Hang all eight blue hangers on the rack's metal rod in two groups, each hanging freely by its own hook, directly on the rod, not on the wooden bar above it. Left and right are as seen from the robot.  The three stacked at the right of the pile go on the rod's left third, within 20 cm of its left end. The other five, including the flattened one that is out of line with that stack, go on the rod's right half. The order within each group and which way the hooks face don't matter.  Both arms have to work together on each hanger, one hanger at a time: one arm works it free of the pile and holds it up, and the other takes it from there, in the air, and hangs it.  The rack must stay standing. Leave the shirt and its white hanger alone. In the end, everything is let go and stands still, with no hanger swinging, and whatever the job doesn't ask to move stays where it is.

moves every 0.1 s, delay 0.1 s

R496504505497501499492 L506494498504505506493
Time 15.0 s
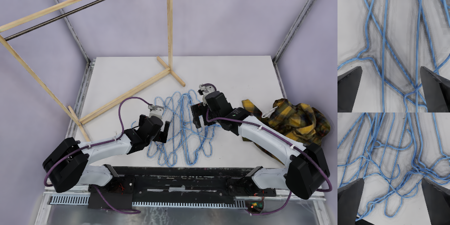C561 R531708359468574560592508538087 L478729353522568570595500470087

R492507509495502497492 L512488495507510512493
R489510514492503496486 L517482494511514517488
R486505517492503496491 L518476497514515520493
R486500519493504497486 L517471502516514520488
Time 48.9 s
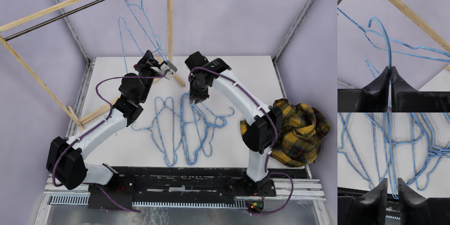C561 R520695372486594530599515499017 L478641397532477592562579499003

R492538492498501494500 L494474533505503479497
R491538491498501494500 L494475533505503479497
R490537492498501494500 L495475532504503479497
R487541493498501493500 L496474533505503477497
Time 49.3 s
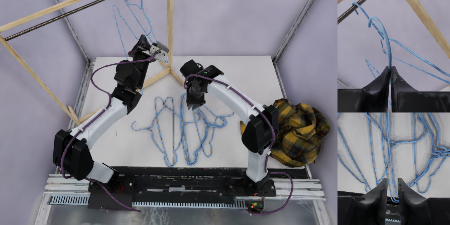C561 R518704369489596527599512500017 L473630406525466591575566504003

R486542494498501493500 L497475532505503477497
R489535495498502494500 L501486526503503482497
R489532496498502494500 L503493525502503483497
R489528498499502494500 L503496523501503484497
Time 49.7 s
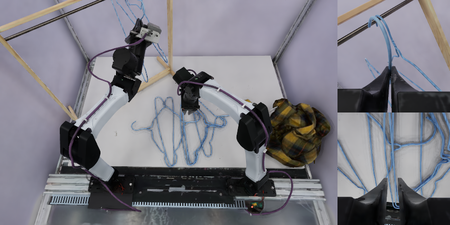C561 R513712368492597525600508502017 L471619413518457588586551507003

R488528499499502494500 L502495524501502484497
R488525499499501494500 L501498523501501485497
R491517500500502496500 L502504518500501489497
R492511502501502497500 L503507516499501490497
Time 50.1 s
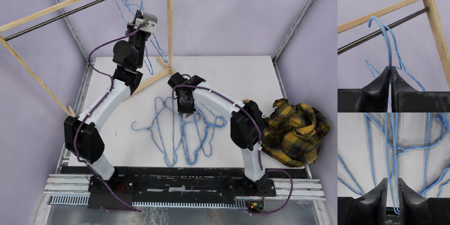C561 R510720367496598521600504502017 L470613418513452587592539508003

R493508502502502497500 L503508516499501492497
R492510502501502497500 L503506516499500492497
R491512500501501496500 L503507517499500492497
R492513499500501496500 L504509517499500492497
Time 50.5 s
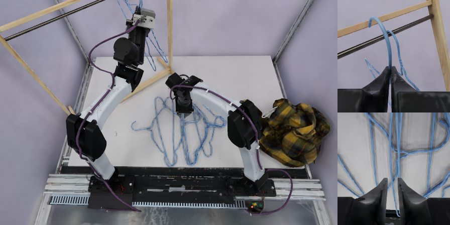C561 R509721368496597522600504502017 L470611419510450586594534509003

R493512499500501496500 L504510517498501492497
R495509499501502496500 L505513515498501494497
R497507498501502497500 L505514513498501496497
R499506497501502497500 L505515512498501497497
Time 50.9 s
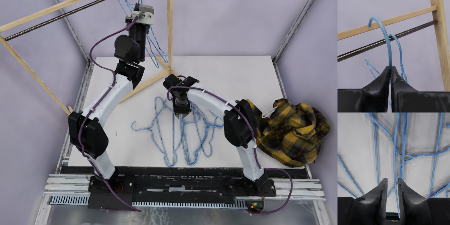C561 R507723369497598522600503503017 L470610421507449586595529510003

R500505497501502497500 L506515512498501498497
R500505498501502497500 L506515512498502498497
R500505498501502497500 L506515512498502498497
R500505497500501497500 L506514510498502498497
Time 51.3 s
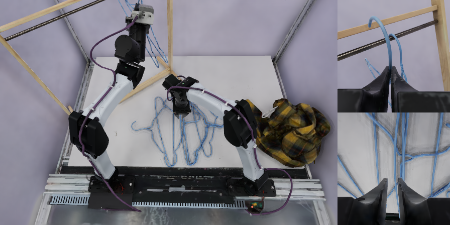C561 R507723369498597522600502502017 L470611421507449586595529509003

R500505498 L503509507
R502504499 L501502502
R502502500 L499498499
R502499500 L499497498
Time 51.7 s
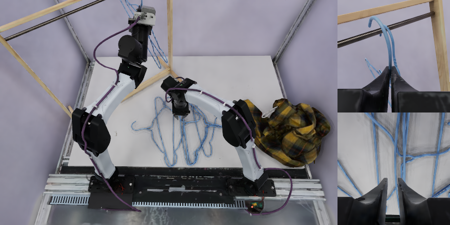C561 R506725368500597523600500501017 L471614424507451587596527508003

R501498500 L499498498
R501498499 L500499499
R501498499 L500499499
hold
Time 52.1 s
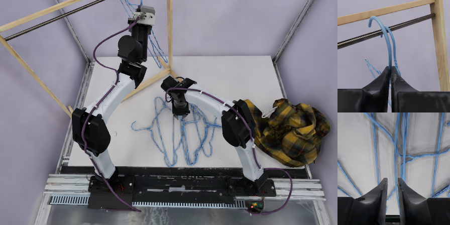C561 R506725368500597523600500501017 L471614424507450587596527508003

hold
hold
hold
hold
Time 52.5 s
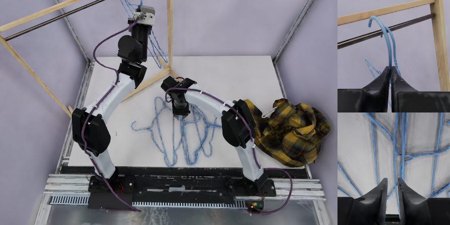C561 R507725368500598522600499501017 L471614424507450587596527508003

L496499503
L493499507
L491500510
L493501512
L498506514
L501511516497502502497
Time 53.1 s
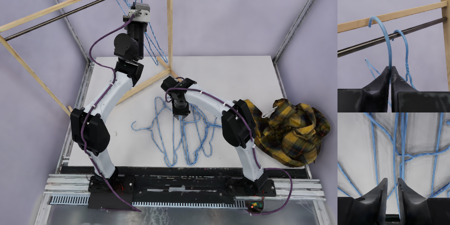C561 R507725368500598522600499501017 L467611425504448586596525511003

L502514516497502502497
L500515517496501502497
R500507503 L498517516494501501497
R499515506501500501500 L498519516493501499497
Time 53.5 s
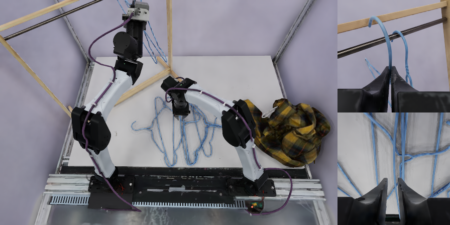C561 R507725368500598522600499501017 L466611427504448585596526511003

R499515506 L500519514492501499497
R500520507 L501519513490501498497
R502525506 L502515510490500496497
R503525504 L501510507491500496497
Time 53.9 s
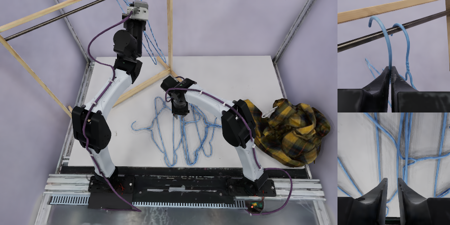C561 R505725370498597524600502501017 L466614429505452588596526509003

R504525503 L502511505490500495497
R504524503 L504512505489501494497
R505520502 L504511504490501495497
R505521502 L505510502490501495497
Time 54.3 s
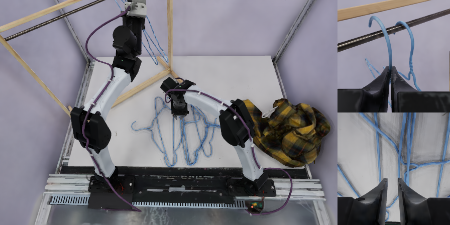C561 R505729371498597525600502501017 L465614430502458591597521508003

R505523501 L506511501490501494497
R505522501 L506510501491501495497
R505523501 L506508500492501495497
R505523501 L507508499492501495497
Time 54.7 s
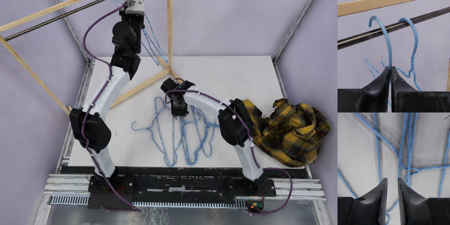C561 R505731371498597525600502501017 L464615430500464593598517507003

R505521501 L508507499493501496497
R505519500 L508507499494501497497
R506517499 L508507499496501498497
R506515498 L507506500497501499497
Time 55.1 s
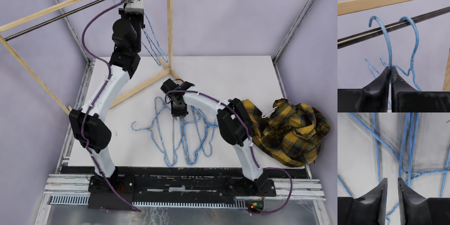C561 R504733372498597525600502501017 L464616430498468595599515507003

R506515498 L507505500
R506514498 L507505500
R505513499 L507504499
R503509500 L504502500
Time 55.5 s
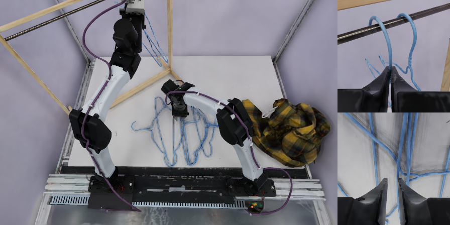C561 R506735371499597523600500501017 L465617430499470595599514506003

R500504500 L502501500
hold
R499499499
hold
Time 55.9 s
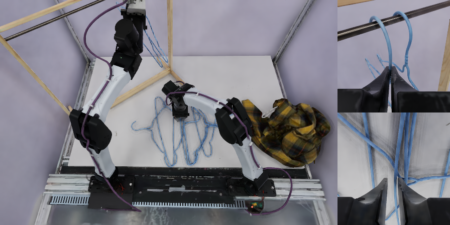C561 R506737372500597523600500501017 L466617430499471596599514505003

hold
R500498499
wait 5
R500498500500500500492 L500500501500500500518
R500498500500500500492 L500500501500500500518
R500498500500500500494 L500501501500500500516
L500503501
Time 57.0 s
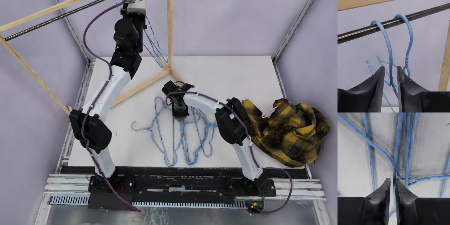C561 R506737372500597523600500501009 L466616429499470595599514505020

L500504501
L500504502
L500504501
R500499500500500500492 L500506495
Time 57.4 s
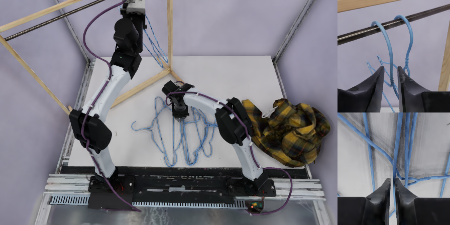C561 R506737371500597523600500501008 L466616429499470595599514505020

R500498500500500501492 L501507489
L501509480
L500503470
R499489500 L498490458504501500500
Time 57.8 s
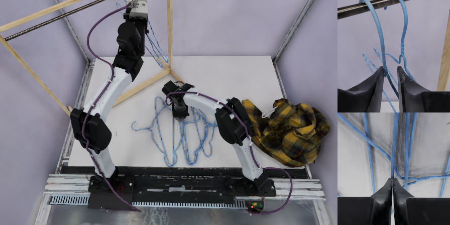C561 R506737371500597523600500501003 L467624430500474597599516504020

R499479500501501501498 L496484453505501501500
R499469500501503503498 L499488452505502507500
R497458502501505505498 L502494453504503513500
R495451503502510510498 L507503453503505520500
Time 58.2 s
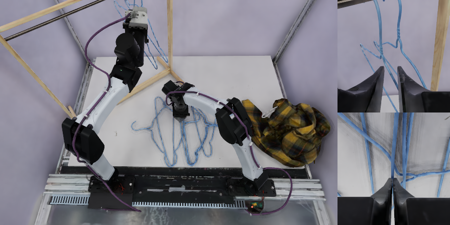C561 R507735370500598521600499501003 L468624418503474596598518502020

R494446502501515513498 L509507453502506524500
R493446501500519517498 L511509453502507527500
R490447502499522519498 L512508453502509529500
R485449503499523520498 L513511455502509530500
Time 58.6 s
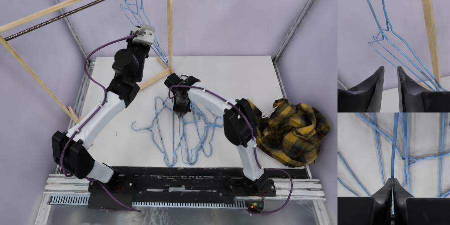C561 R506723371493597521599509490003 L470629405513476596593537496020

R482450504499524520498 L512515457501509531500
R478450505498524521498 L513522460500509532500
R477450506498525521498 L513526462500510533500
R476448506498525522498 L513529463499510533505
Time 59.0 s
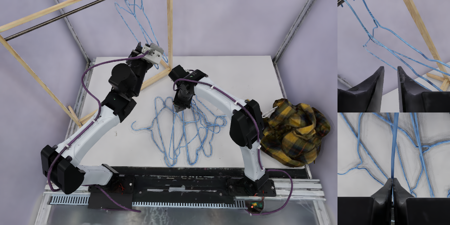C561 R502711372481595522591526467003 L474633391529480594578562489020

R476446507498525522498 L513530464499510533505
R476444508498525522498 L514530463500510533505
R476442508498525522498 L514532464500510534500
R477443508498525522498 L515535464499509534500
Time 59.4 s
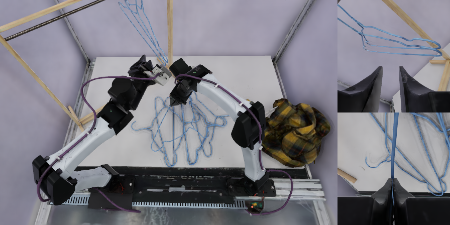C561 R496699375470592527575540448003 L478641381542490590557580482025

R479443508497525522498 L515536464499509533500
R479443507497525523498 L516537463499508533500
R477442507497525523498 L513538464500507533500
R482454504498518518498 L506529475500503525500
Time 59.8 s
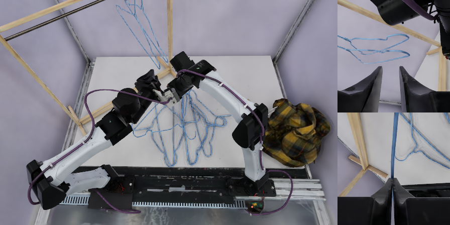C561 R491688378463587531554548431003 L485649369554503584530593477025

R485464502500512513498 L504529476501502524500
R489475499501506509498 L505529475501502524500
R491481497502503507498 L503526477501502521500
R492481497502501506498 L506527474501503523500
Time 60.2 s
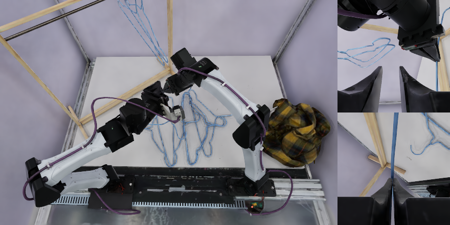C561 R490684379460585534543550425003 L490656361558514581510597477025

R492481497503501505498 L505528474501502524500
R492483497503500505498 L503526477501501522500
R494486499503500504498 L505530474501503524500
R496490501503500503498 L504534475501502526500
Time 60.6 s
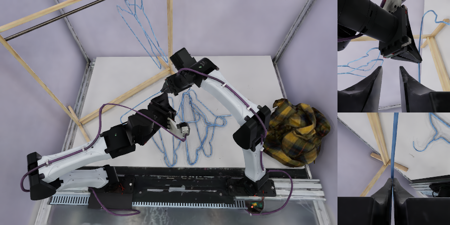C561 R488681377458584535542552425003 L494660352559522577492597478025

R498494504 L502531481501501523500
R499498504 L505535479501502526505
R500501503 L503536480501502528505
R500502502 L502538477502504531505
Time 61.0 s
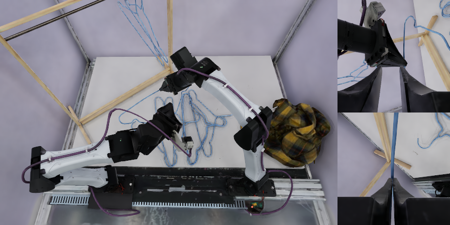C561 R487679378456582537540554426003 L498668345557533575473594479030

R501503501 L502538476502505533500
R501503501 L496534482503505532500
R501503501 L493531485504505532500
R501503501 L490527490505505531500
